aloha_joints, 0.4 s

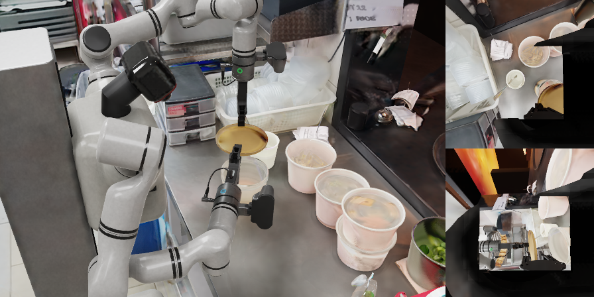R joints -25 117 -97 -110 -71 -66 179, 273 -29 194, 49 87 1, 0 1 -100, 30. L joints -90 -76 120 73 85 109 -224, 332 92 201, 0 0 -100, -34 -94 0, 3. Camera -107 -926 932, 29 75 -59, 94 -35 1
[-1.564, -1.334, 2.087, 1.274, 1.491, 1.897, -3.916, 0.05, -0.440, 2.041, -1.696, -1.915, -1.235, -1.149, 3.120, 0.49]

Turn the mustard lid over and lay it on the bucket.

[-1.564, -1.334, 2.087, 1.274, 1.491, 1.897, -3.916, 0.00, -0.429, 2.013, -1.720, -1.918, -1.220, -1.113, 3.115, 0.42]
